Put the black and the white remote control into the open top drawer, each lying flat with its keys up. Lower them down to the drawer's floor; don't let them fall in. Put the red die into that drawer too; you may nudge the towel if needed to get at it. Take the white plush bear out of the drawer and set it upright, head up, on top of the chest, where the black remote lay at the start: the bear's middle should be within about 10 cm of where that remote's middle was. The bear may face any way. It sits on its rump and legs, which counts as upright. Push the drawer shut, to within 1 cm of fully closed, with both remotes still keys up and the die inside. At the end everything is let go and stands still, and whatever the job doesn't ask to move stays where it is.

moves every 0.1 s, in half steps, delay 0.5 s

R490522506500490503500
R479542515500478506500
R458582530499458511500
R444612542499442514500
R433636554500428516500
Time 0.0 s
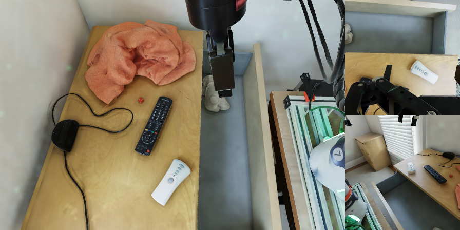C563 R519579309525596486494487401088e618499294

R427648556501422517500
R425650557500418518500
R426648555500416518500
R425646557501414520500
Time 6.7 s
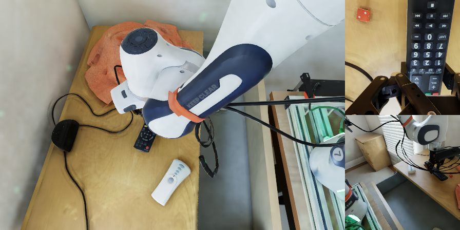C563 R483656325501600501593500464051e569515298

R656494393499510508490
R651494394499510508490
R643510396501510510490
R635528400499510511490
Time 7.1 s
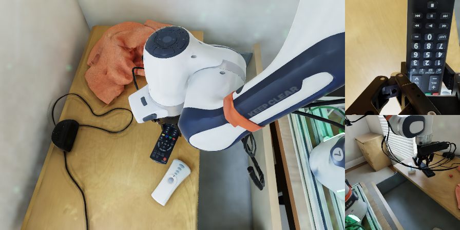C563 R506650308504600500591497458051e587505295

R610566413499508511490
R590598427499508508490
R557630447500506506490
R529658460
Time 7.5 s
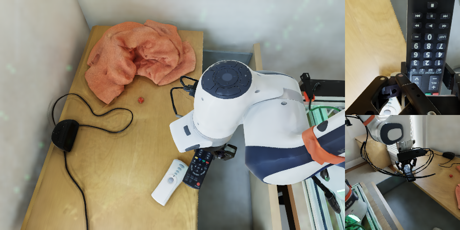C563 R528654292504600500589496454051e597501292

R507676474
R493690482
R484688490
R481684493
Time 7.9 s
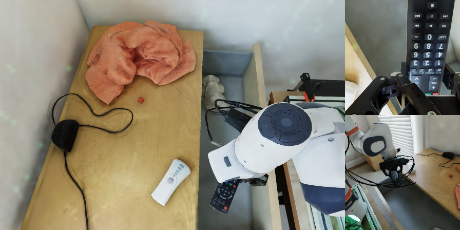C563 R541664282501600501587500451051e593503289

R481668495
R481652495
R481628495
R481610495500502506490
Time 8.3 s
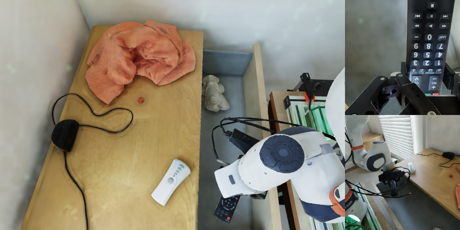C563 R544690278502600500587499451051e563521282

R482590494498502507490
R482574494498502507490
R484556493498502507490
R484540493498502507490
